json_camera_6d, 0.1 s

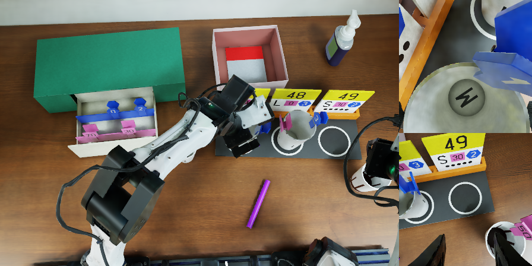R 378 32 696, 11 -30 95, 98 19 -6, 37. L 118 -9 875, 45 13 88, 38 87 -32, 97. Camera 897, 1 -36 -93
{"right": {"position": [0.378, 0.032, 0.696], "rotation": [0.167, -0.935, -0.313, 0.980, 0.193, -0.055], "gripper": 0.037}, "left": {"position": [0.118, -0.009, 0.875], "rotation": [0.806, -0.485, -0.341, 0.384, 0.865, -0.322], "gripper": 0.097}}

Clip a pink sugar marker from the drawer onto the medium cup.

{"right": {"position": [0.378, 0.032, 0.696], "rotation": [0.165, -0.936, -0.312, 0.980, 0.192, -0.057], "gripper": 0.038}, "left": {"position": [0.113, -0.010, 0.863], "rotation": [0.799, -0.484, -0.356, 0.386, 0.868, -0.314], "gripper": 0.098}}
